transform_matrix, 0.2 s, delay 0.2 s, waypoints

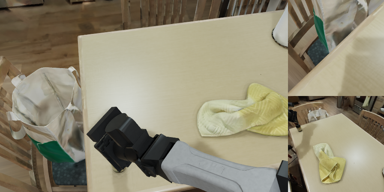R 318 317 112, 50 50 -71, 71 -71 0, 37. Camera 44 284 797, 56 -9 -83, -16 -99 0
matrix: 0.504 0.707 0.496 0.318 0.503 -0.707 0.497 0.317 0.702 -0.001 -0.712 0.112; gripper: 0.037

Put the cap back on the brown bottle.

matrix: 0.519 0.695 0.497 0.318 0.503 -0.719 0.480 0.315 0.691 0.000 -0.723 0.097; gripper: 0.027
